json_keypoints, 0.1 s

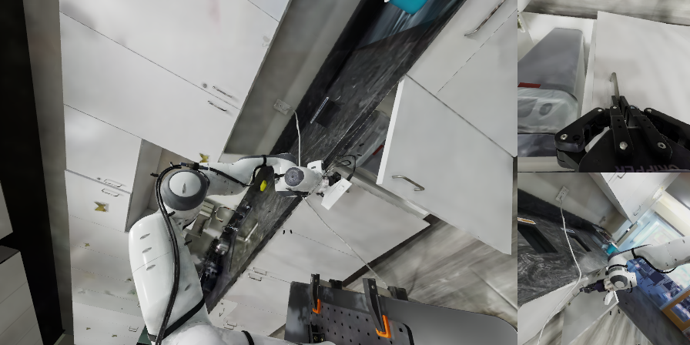R 615 44 -114, 43 27 -86, -52 85 1, 9. Camera 132 -454 406, 57 79 -21, 24 -40 -89
{"arm": {"points": [563.7, 11.5, -10.9, 622.8, 31.8, -114.4, 607.4, 56.8, -114.1]}}

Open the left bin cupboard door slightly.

{"arm": {"points": [504.6, -2.2, -8.2, 558.4, 17.9, -114.0, 548.3, 35.1, -114.0]}}
